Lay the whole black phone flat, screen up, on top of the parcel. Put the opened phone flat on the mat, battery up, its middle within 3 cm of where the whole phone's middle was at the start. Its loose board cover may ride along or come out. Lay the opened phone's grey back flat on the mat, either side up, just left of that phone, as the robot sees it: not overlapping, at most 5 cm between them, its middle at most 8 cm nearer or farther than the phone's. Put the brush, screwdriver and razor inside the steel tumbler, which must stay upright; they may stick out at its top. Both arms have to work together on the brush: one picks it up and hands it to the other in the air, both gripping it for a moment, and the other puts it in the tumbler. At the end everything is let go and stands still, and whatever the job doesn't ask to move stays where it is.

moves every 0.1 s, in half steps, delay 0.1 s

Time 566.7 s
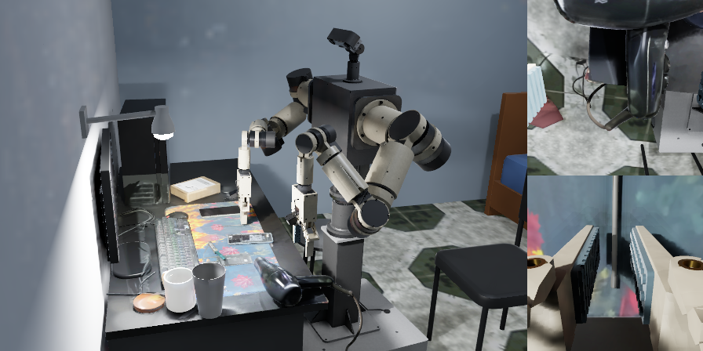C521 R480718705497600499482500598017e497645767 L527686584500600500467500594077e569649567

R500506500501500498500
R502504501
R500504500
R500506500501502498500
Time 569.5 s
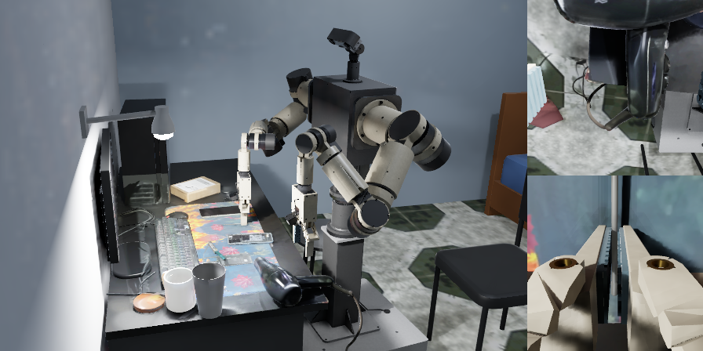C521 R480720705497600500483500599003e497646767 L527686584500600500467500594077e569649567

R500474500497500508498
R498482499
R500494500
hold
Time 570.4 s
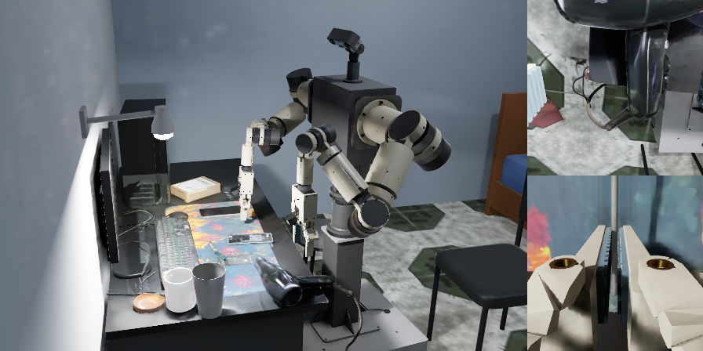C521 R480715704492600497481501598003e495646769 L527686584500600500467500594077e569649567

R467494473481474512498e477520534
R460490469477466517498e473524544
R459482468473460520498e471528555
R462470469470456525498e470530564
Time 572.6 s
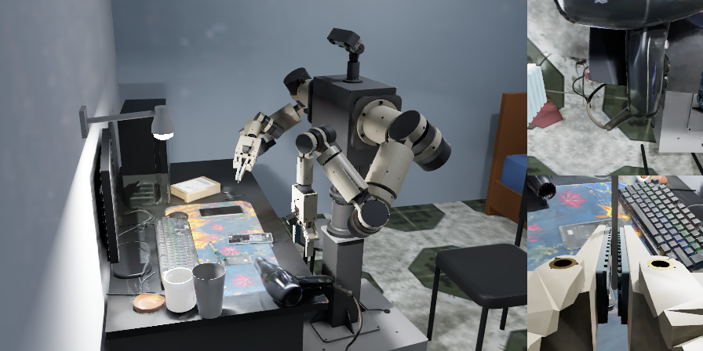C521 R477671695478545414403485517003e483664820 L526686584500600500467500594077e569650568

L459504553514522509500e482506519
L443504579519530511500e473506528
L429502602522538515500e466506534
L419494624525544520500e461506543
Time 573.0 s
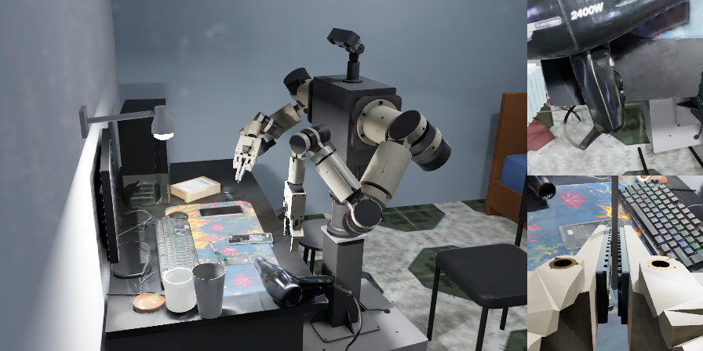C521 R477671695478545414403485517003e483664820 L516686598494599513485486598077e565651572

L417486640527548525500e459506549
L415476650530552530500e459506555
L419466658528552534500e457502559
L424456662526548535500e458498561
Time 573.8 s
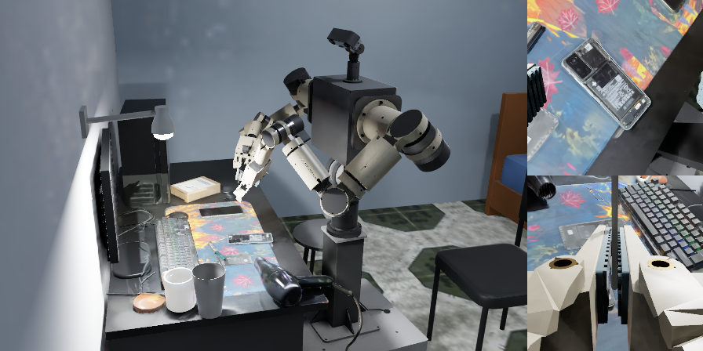C521 R477671695478545414403485517003e483664820 L483671663476576561565466568077e548651596

L470444611514528531500e478488549
L480452589512522526500e483490541
L487464565510516519500e489492530
L493478538505510510500e494494517
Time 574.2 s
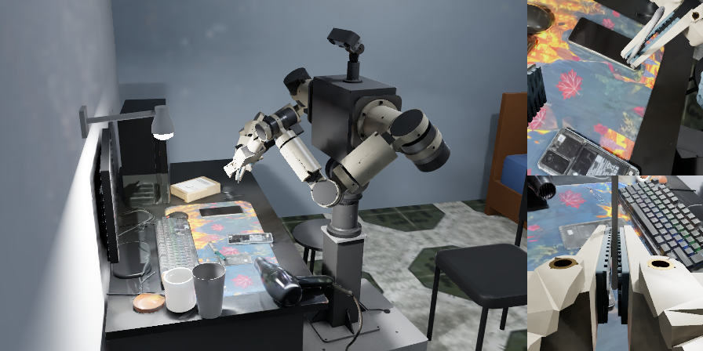C521 R477671695478545414403485517003e483664820 L477659685474563573583476550077e544649606

L497492514e497496508
hold
hold
hold
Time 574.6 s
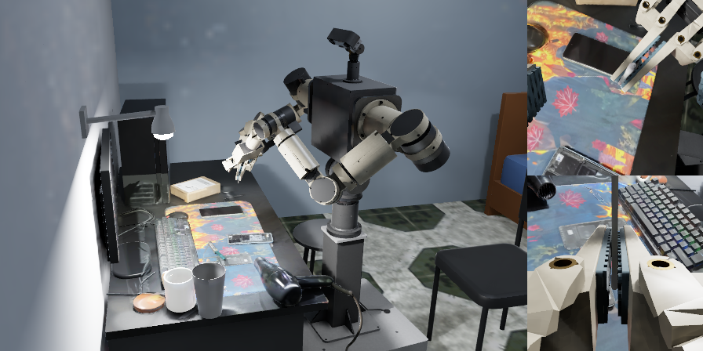C521 R477671695478545414403485517003e483664820 L477658688474562575585478547077e543648608

hold
L501496503500500500460
L502494505500500500460
L501496503500500500460
L500500500500500500460
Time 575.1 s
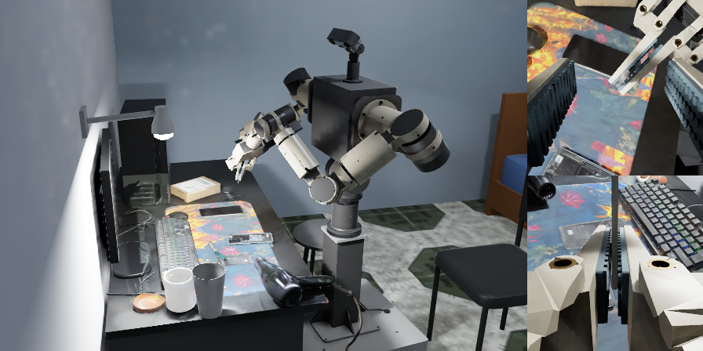C521 R477671695478545414403485517003e483664820 L477657689474561575585478547042e543648608

L500500500500500500466
L500500500500500500479
hold
hold
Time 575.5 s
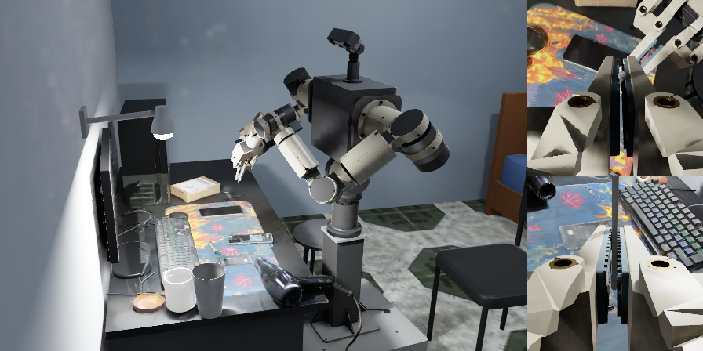C521 R477671695478545413403485517003e483664820 L477657689474561575585478547001e543647608

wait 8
R500500500500500500540
R500500500500500500540
R500500500501502498540
R500500500501502498525
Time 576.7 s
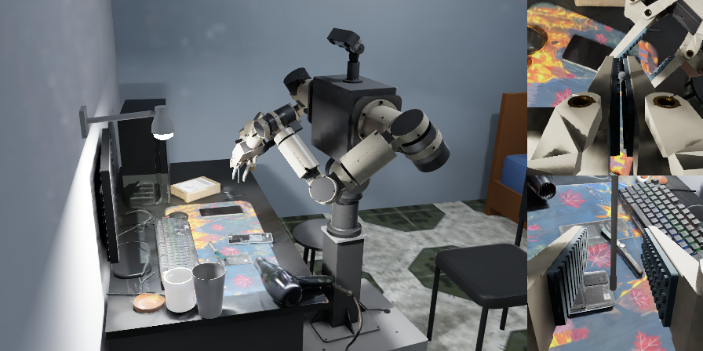C521 R477671695478545414403485517037e483664820 L477657689474561575585478547001e543647608

R501498498498500499511
hold
hold
hold
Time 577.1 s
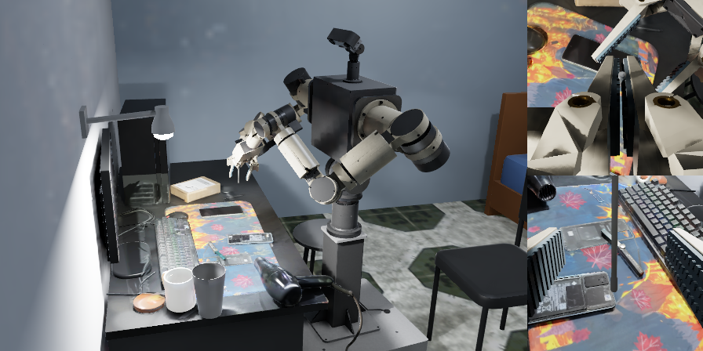C521 R477671695478545413403486517054e484664820 L477657689474561575585478547001e543647608

hold
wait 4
L484506469497492501500e504502489
L444522384489476500500e509496457
L411536276480454497500e518484421
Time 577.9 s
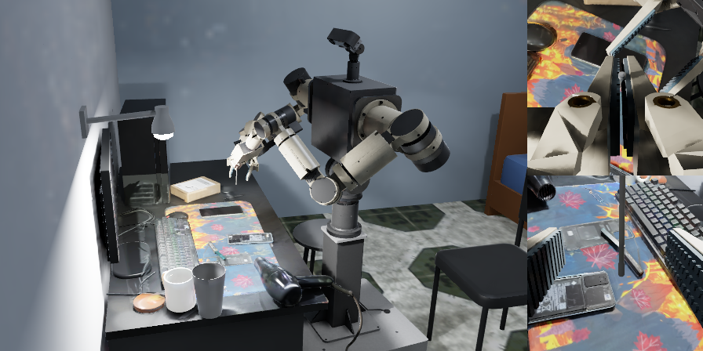C521 R477671695478545413403486517054e484664820 L475657686472562573584479550001e543648607

L406530185472438496500e530474396
L452512304484462496500e519480437
L476496280484458496500e527476433
L489486162478436496500e546464404
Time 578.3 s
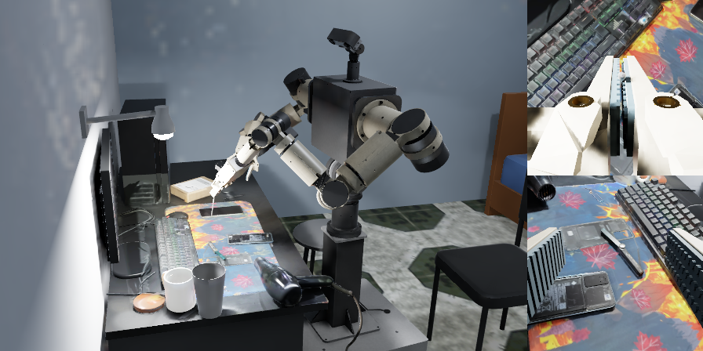C521 R477671695478545413403486517054e484664820 L459663631451574547559488580001e548643589

L503484286487460500500e533478440
L525478315490464498500e531476450
L545470272486456497500e541468440
L540472338492468499500e531476456
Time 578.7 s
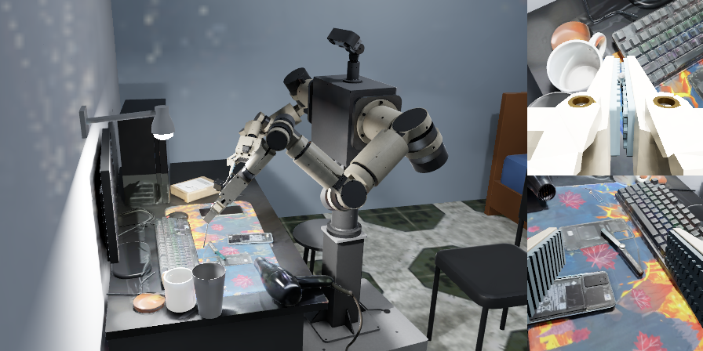C521 R477671695478545413403486517054e484664820 L462659577441578518527498596001e556638575

L517488440497488501500e512492483
L503498491
hold
hold
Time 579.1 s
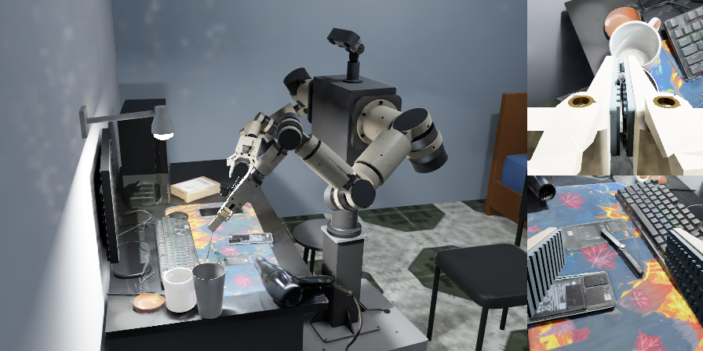C521 R477671695478545413403486517054e484664820 L465657563439579511518500598001e560637571

hold
L491540501e502522505
L480630508e517578519
L486696516e534614529
L500664517e533590527
L505574508e515538512
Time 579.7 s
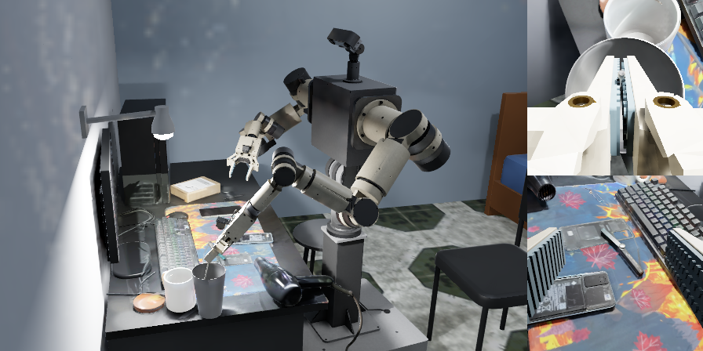C521 R477671695478545413403486517054e484664820 L462684565439578510517500598001e564651574

L501514503
hold
hold
hold
L500500500500500500540
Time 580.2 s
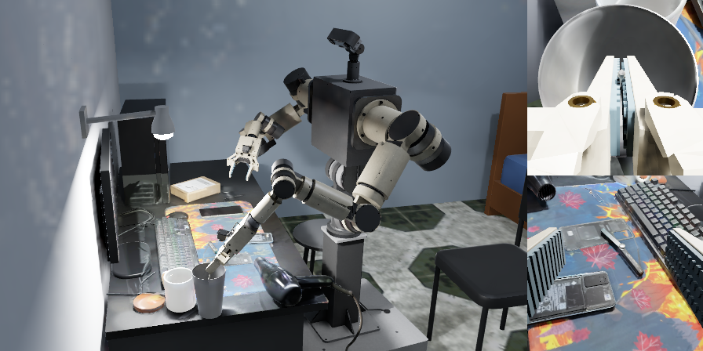C521 R477671695478545413403486517054e484664820 L462689566439579511518500598001e565655575

L500500500500500500540
L500486500500500500540
L500474500500500500524
L500472500500500500510
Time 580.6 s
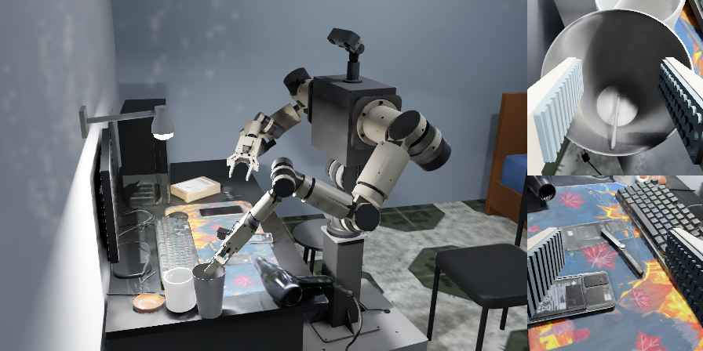C521 R477671695478545413403486517054e484664820 L462687566439579511518500598046e565654575

L500472500
L500472500
L501472498
L501476498
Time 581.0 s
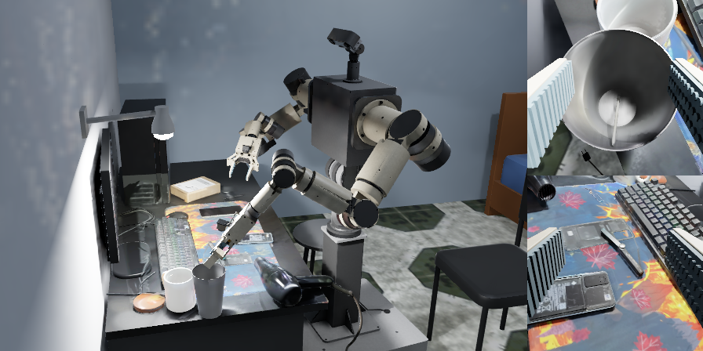C521 R477671695478545413403486517054e484664820 L463681566439579511518500598052e564651574

L498488499
hold
hold
hold
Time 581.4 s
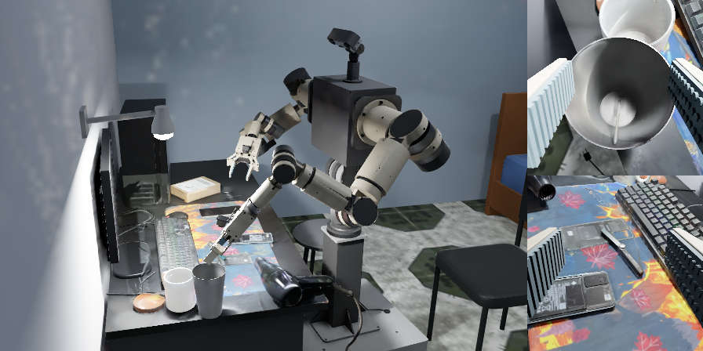C521 R477671695478545413403486517054e484664820 L462679566439579511518500598052e563650574

R495506507503502497500e498498499
R482524521510510491500e499498504
R463544542516518485500e499500508
R453564564522526476500e500500513
R451578587528534470500e500500517
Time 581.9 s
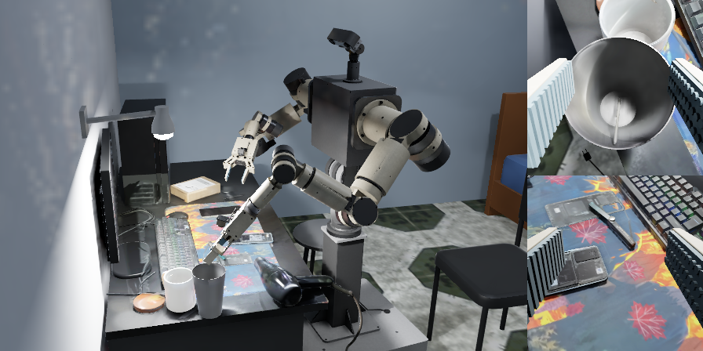C521 R471678702474555421404493526054e483664821 L462679566439579511518500598052e563650574

R456586608534538466500e500500517
R469586625535538462500e499500519
R483582639538538461500e501500522
R499572649542538462500e499498519
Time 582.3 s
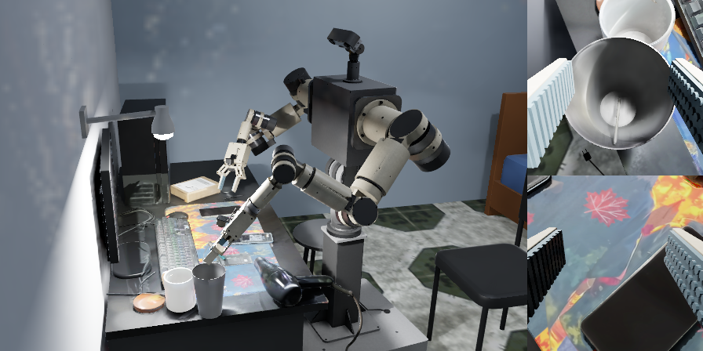C521 R463697727474581447416508553054e483664825 L462679566439579511518500598052e563649574

R513558650540536466500e499498519
R524544643539532469500e501500520
R530530634536528471500e501500515
R531514618532522476500e501500515
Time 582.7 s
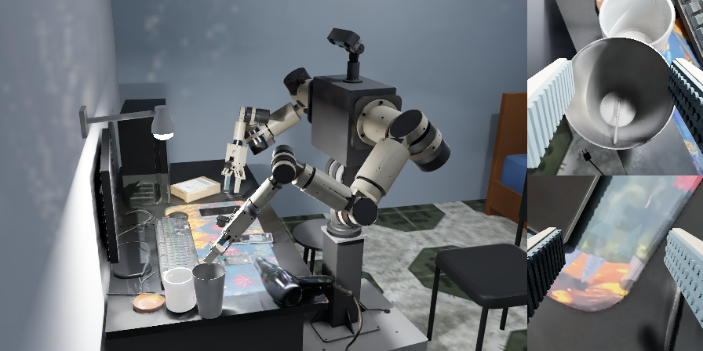C521 R467709759488597480435507576054e484664829 L462679566439579511518500598052e563649574

R529506596526516482500e500498513
R521500570519512488500e501500509
R513500541512508491500e501500504
R504500512e499500502
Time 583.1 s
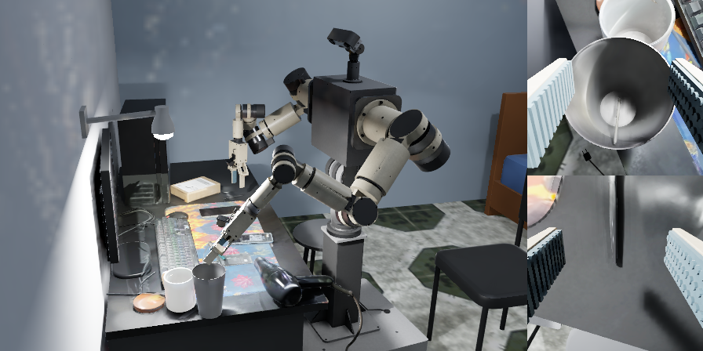C521 R472711778499600499445500583054e484664832 L462679566439579511518500598052e563649574

hold
hold
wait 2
R499522497e509508505
R496566494500496500500e523522513
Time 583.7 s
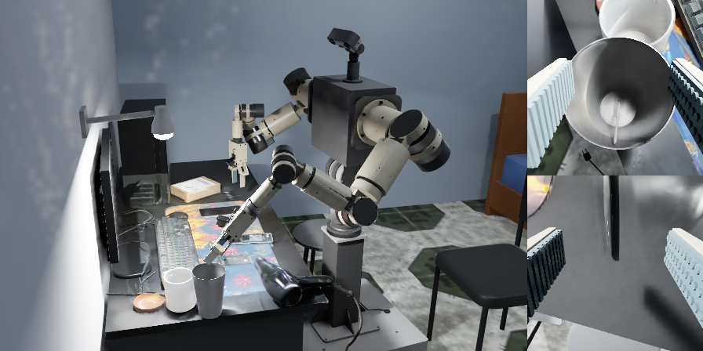C521 R472711779500600500445500584054e484664832 L462679566439579511518500598052e563649574

R496574499e527526514
R501538503e514512507
R502508501
hold
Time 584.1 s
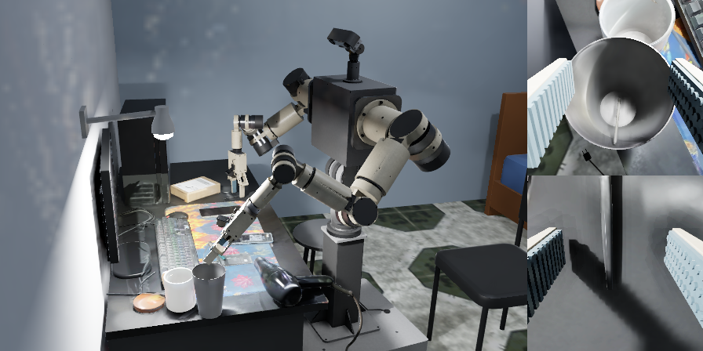C521 R472722778500600500444500583054e488668834 L462679566439579511518500598052e563649574

hold
hold
R501500498500498500460
R503500497500498500460
R503500497500500500461
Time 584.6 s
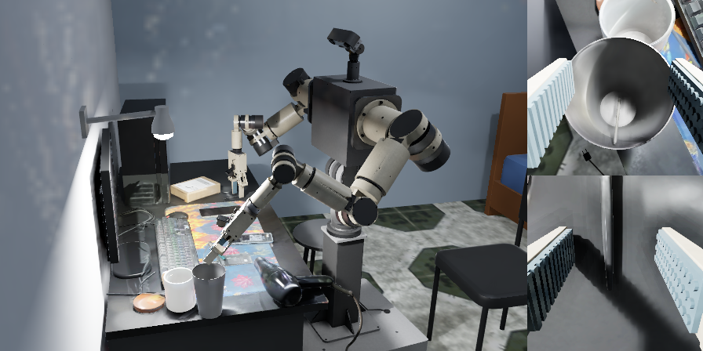C521 R472722778500600500443500582035e488668834 L462679566439579511518500598052e563649574

R501500496500500500480
hold
hold
hold
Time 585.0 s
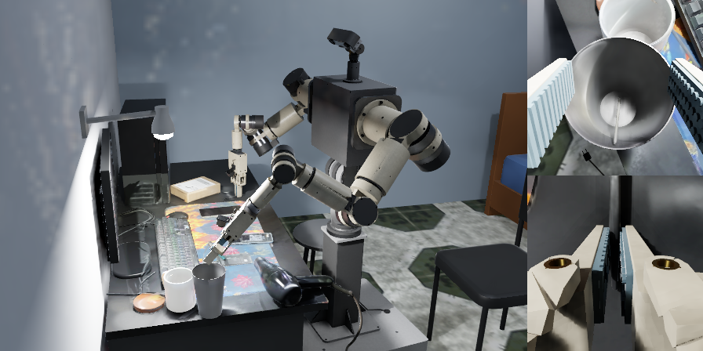C521 R472722777500600500443500582006e488668833 L462679566439579511518500598052e563649574

hold
R500500500500500500505
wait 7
R500488500
R500476500
R500472500
R500472500
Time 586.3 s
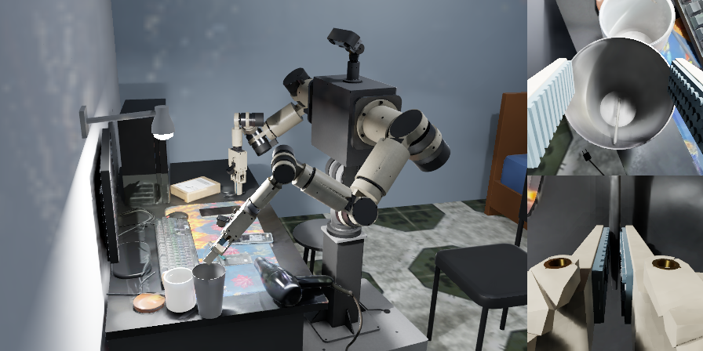C521 R472718778500600500443500582006e487667833 L462679566439579511518500598052e563649574

R499482497
R499494497
hold
hold
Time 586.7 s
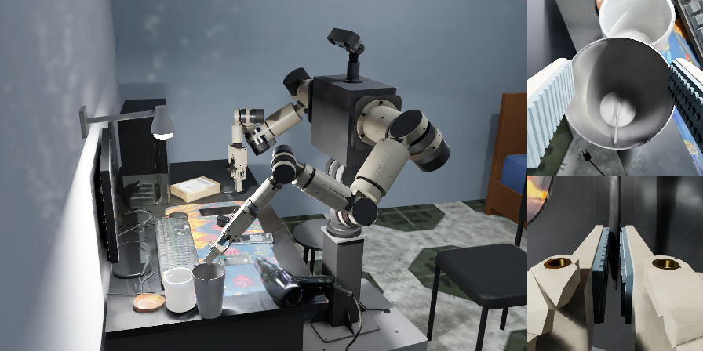C521 R472715777500600500443500582006e485666832 L462679566439579511518500598052e563649574

hold
R498500493497498501500e501500498
R489498471491496507500e499500496
R480496439483490513500e497498490
R473490411476484519500e497498486
R468478390470478523500e495498483
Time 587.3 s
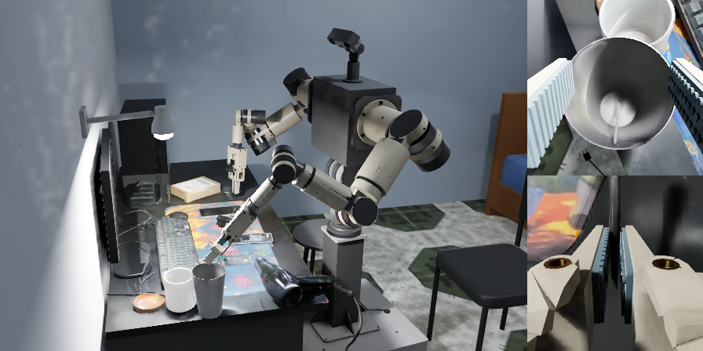C521 R469715767493599490439504579006e485666831 L462679566439579511518500598052e563649574

R469466374466472528500e494496481
R475450359463470531500e494496481
R485434354460466534500e495496479
R498422354459462536500e496498482
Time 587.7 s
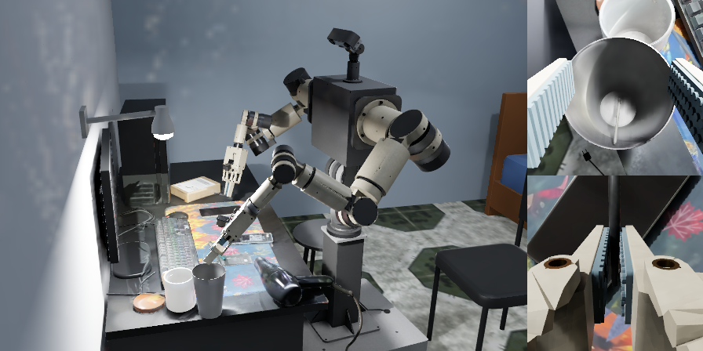C521 R463705738477589460422508562006e484665826 L462679566439579511518500598052e563649574

R514412362461460537500e497498480
R531406375464460536500e497496480
R542408390466464534500e496496482
R548414409469468531500e498498482
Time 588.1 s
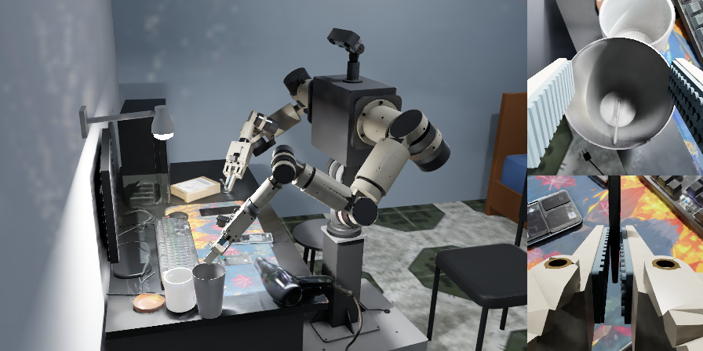C521 R466688712472568432407500538006e484664823 L462679566439579511518500598052e563649574

R551428431476472525500e498498487
R541446453482478519500e498498489
R524468475490488511500e498498493
R509490493e499500496
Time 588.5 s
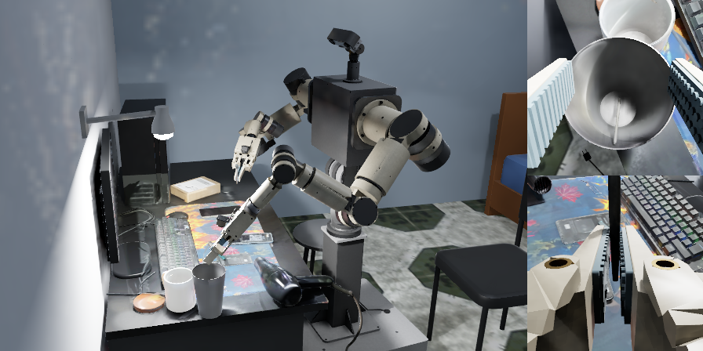C521 R476671696477547415403486518006e483664820 L462679566439579511518500598052e563649574

hold
hold
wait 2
L487498565504512499500e488504515
L468484733516546502500e458508551
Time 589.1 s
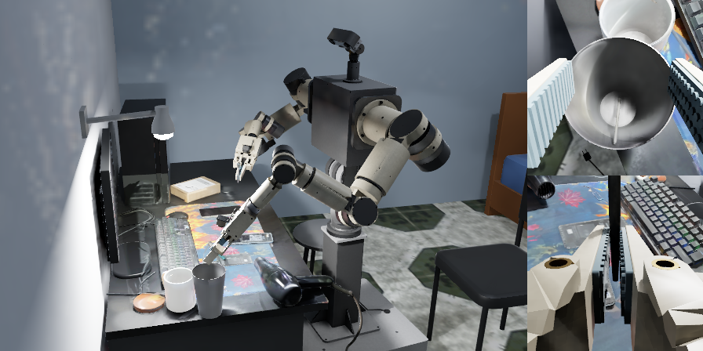C521 R477671695478546414403486518006e483664820 L462679568440579512520499598052e562650576

L486456899528582506500e435510591
L503468759518552504500e459506560
L548454760518556504500e461500567
L545462704514546503500e470500553
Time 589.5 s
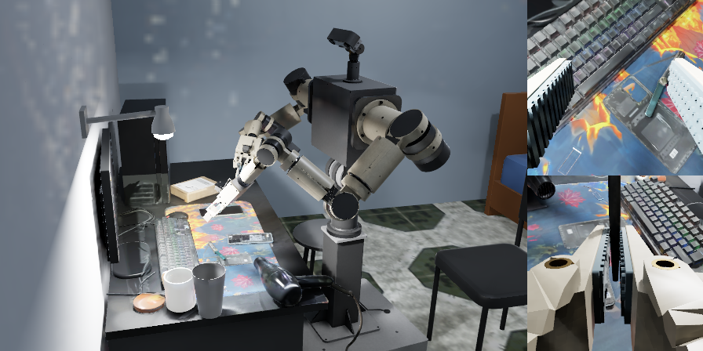C521 R477671695478546414403486518006e483664820 L461672631451572549560487579052e553651588

L572452701512548502500e470494559
L587450698512550502500e470494559
L546474591506524502500e487498529
L507496515
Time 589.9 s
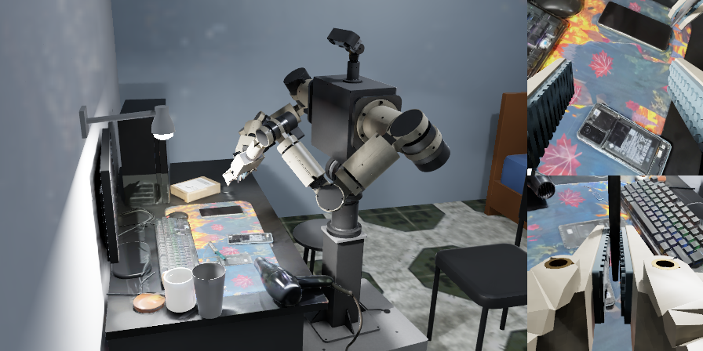C521 R477671695478546414403486518006e483664820 L475663671470567568583482554052e546650600

hold
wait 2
L500492536504502501500e494498517
L503474601513508500500e484494545
L508470612513510498500e481490551
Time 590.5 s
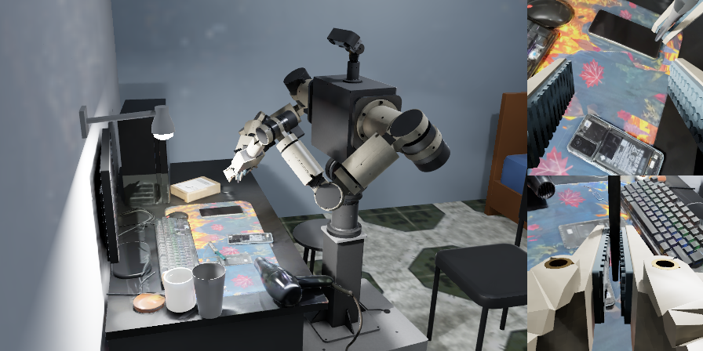C521 R477671695478546414403486518006e483664820 L476661678471564571584481551052e545650603

L505484555507504498500e491494524
L502498511
hold
hold
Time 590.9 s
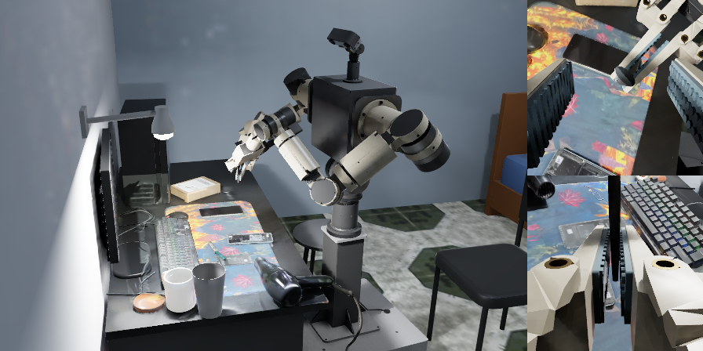C521 R477671695478546414403486518006e483664820 L477658689474561575585478547052e543649608

hold
hold
L499498502500500500460
L501496503500500500460
L501498503500500500460
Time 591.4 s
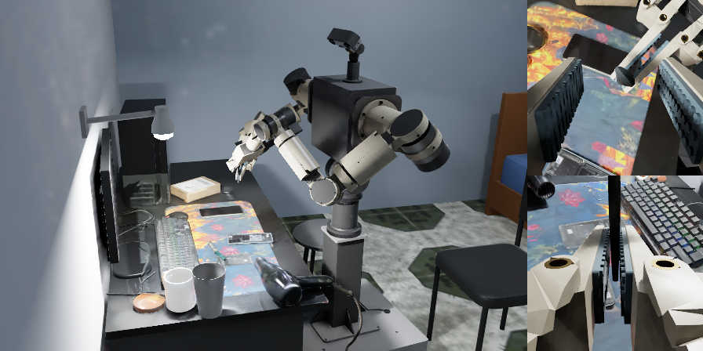C521 R477671695478546414403486518006e483664820 L477658689474561575585478548032e543649608

L500500500500500500478
L500500500500500500492
L500500500500500500492
L500498500500500500492
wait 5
R500500500500500500532
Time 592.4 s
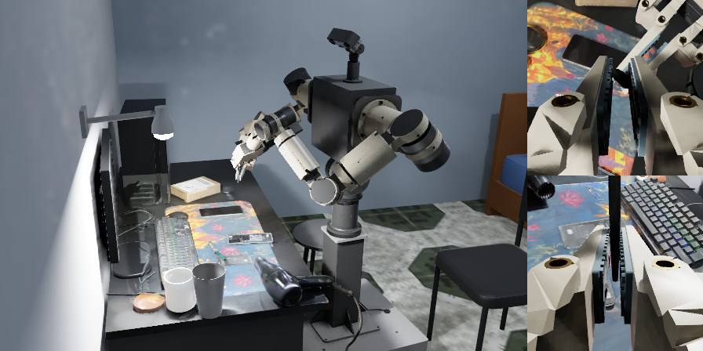C521 R477671695478546414403486518006e483664820 L477658689474561575585478548009e543649608

R500500500500500500532
R500500500500500500523
R500500500500500500506
hold
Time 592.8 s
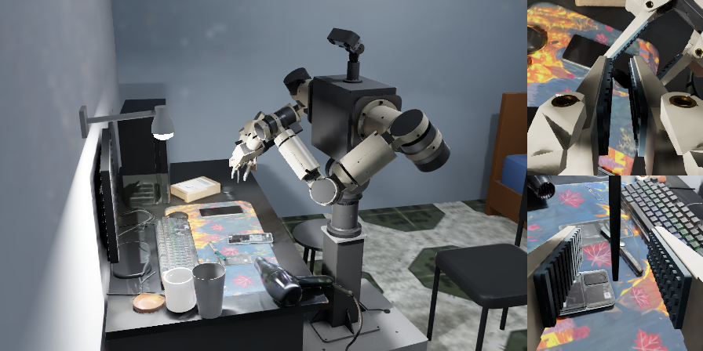C521 R477671695478546414403486518036e483664820 L477658689474561575585478548009e543649608

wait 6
L483508470496494501492e502498490
L446524386487476500492e509494458
L411536278480456497492e520486422
L408534187474438495492e531476398
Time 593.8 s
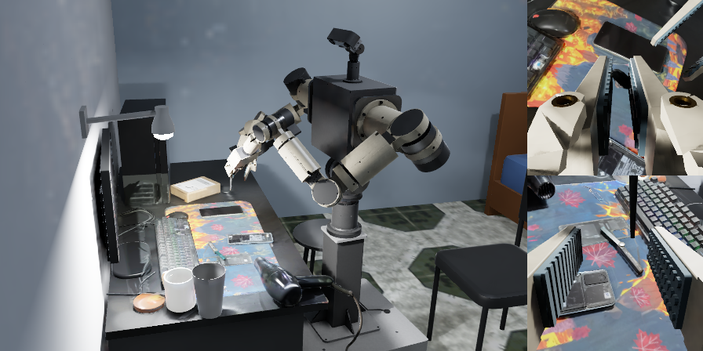C521 R477671695478546414403486518036e483664820 L468661671465566567578481560009e545647602

L436516134470428495492e541470387
L475502282482460498492e526480435
L503488288486460497492e530476441
L524476200482442498492e547468419
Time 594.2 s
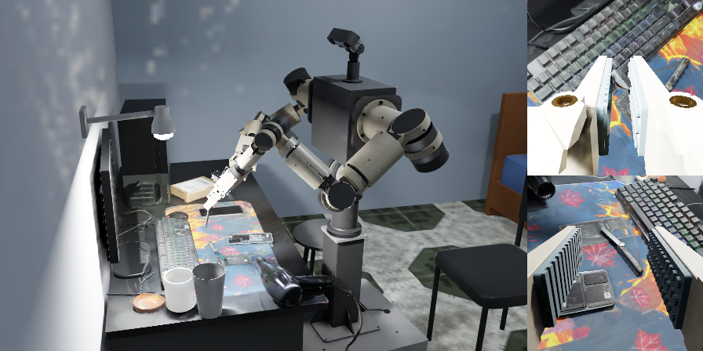C521 R477671695478546414403486518036e483664820 L458664610446576536547492588009e551642584

L544468227484446498492e548468428
L541476336490468498492e530478458
L517490440496488499492e512490483
L502498490
